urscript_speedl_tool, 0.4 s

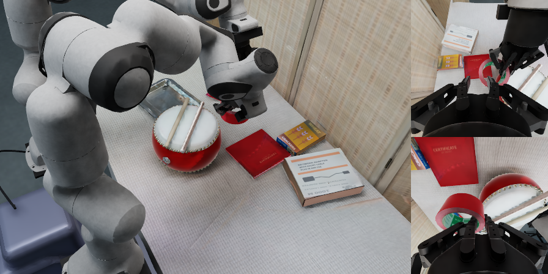R 73 805 864, -24 88 41, -87 0 -50, 16. L 134 740 942, 23 89 -40, -87 1 -49, 40. Camera 1006, 1 73 68, 100 -1 0

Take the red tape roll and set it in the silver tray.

speedl(in_tool([-0.001, 0.000, -0.001, 0.00, 0.00, 0.00]), a=5) # right
rq_move(255) # right
speedl(in_tool([0.000, 0.000, 0.000, 0.00, 0.00, 0.00]), a=5) # left
rq_move(134) # left
